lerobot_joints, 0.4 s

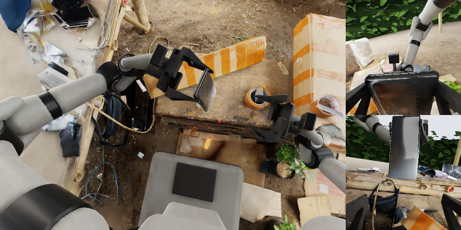R joints -21 68 -61 -97 68 -64 -69, 338 -127 374, 8 96 28, 98 -13 17, 89. L joints -55 64 -72 -105 67 -40 -72, 342 34 503, -31 -95 6, -94 29 -20, 73. Camera 162 28 919, 23 14 -96, 19 -98 -10
{"right_j1.pos": -21.1, "right_j2.pos": 68.3, "right_j3.pos": -61.4, "right_j4.pos": -97.2, "right_j5.pos": 68.1, "right_j6.pos": -63.9, "right_j7.pos": -68.8, "right_grip.pos": 99, "left_j1.pos": -55.1, "left_j2.pos": 63.6, "left_j3.pos": -71.9, "left_j4.pos": -105.2, "left_j5.pos": 67.5, "left_j6.pos": -39.5, "left_j7.pos": -72.2, "left_grip.pos": 81}

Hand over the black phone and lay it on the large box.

{"right_j1.pos": -20.9, "right_j2.pos": 65.9, "right_j3.pos": -61.1, "right_j4.pos": -97.5, "right_j5.pos": 67.1, "right_j6.pos": -65.3, "right_j7.pos": -64.7, "right_grip.pos": 100, "left_j1.pos": -53.0, "left_j2.pos": 59.1, "left_j3.pos": -71.1, "left_j4.pos": -104.7, "left_j5.pos": 69.2, "left_j6.pos": -40.0, "left_j7.pos": -69.7, "left_grip.pos": 36}
